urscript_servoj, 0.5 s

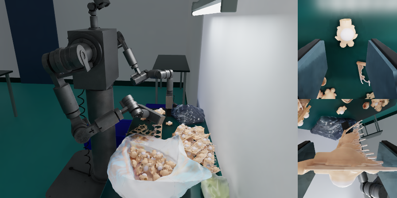R joints 104 -94 60 98 49 -63 -28, 333 -55 199, 23 89 -40, -89 36 28, 56. L joints -117 -94 143 -82 -19 101 -54, 407 218 88, 0 -1 -100, 0 -100 1, 36. Camera 418 -1214 715, -10 93 -34, 99 10 0
servoj([1.8168, -1.6436, 1.0436, 1.7187, 0.8554, -1.0949, -0.4865]) # right
rq_move(81) # right
servoj([-2.0402, -1.6420, 2.4891, -1.4329, -0.3362, 1.7696, -0.9401]) # left
rq_move(144) # left

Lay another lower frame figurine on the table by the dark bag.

rq_move(208) # right
servoj([-2.0590, -1.6810, 2.2930, -1.7966, -0.5689, 1.8691, -0.9420]) # left
rq_move(147) # left
